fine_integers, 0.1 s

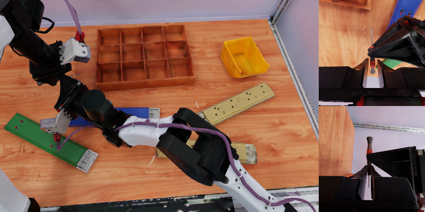R 385 268 135, 52 85 0, -8 5 100, 10. L 386 289 144, 12 -21 -97, -97 -25 -7, 24. Camera 7 -1 697, 46 -2 -89, -1 -100 2
38488,26817,13549,4441,19042,18489,966,38584,28929,14363,23863,-18638,3484,2359

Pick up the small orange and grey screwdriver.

38748,26609,13697,4428,18977,18538,0,38421,29063,14265,23845,-18601,3381,2419
